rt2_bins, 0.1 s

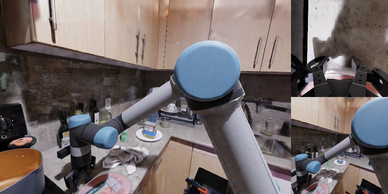R 562 277 15, 0 0 -100, 26 -97 0, 50. Camera 107 490 483, 57 -81 -16, -81 -58 6

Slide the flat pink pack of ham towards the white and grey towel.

0 128 128 129 128 128 128 105
